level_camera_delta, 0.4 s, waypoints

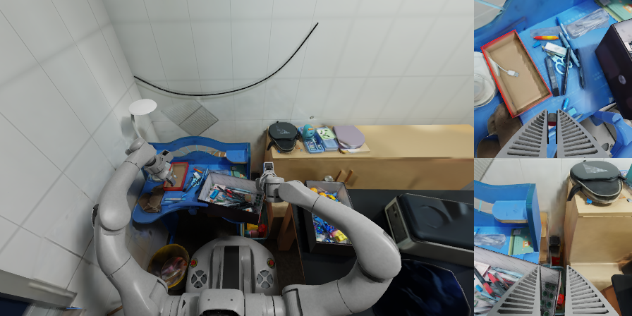R 122 836 625, 0 74 67, 100 0 -1, 38. L -380 894 660, 13 97 20, 87 -1 -50, 13. Camera 1041, -1 73 69, 100 2 0

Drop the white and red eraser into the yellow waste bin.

R500500500500500500502 L425519359476492513493
